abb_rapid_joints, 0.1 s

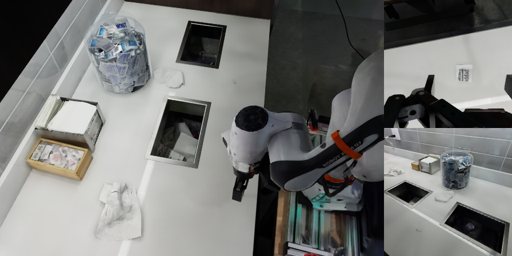R joints 12 -29 13 -173 12 140 21, 253 113 49, -9 1 -100, 13 99 0, 88. Camera 320 493 905, 13 -53 -84, -97 -24 0
MoveAbsJ [12.5,-29.3,12.7,-172.9,12.4,140.1,20.7], vmax, fine, tool0;
g_MoveTo 88.2;

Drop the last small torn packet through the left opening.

MoveAbsJ [12.4,-28.6,12.8,-172.8,12.3,140.8,20.6], vmax, fine, tool0;
g_MoveTo 84.1;
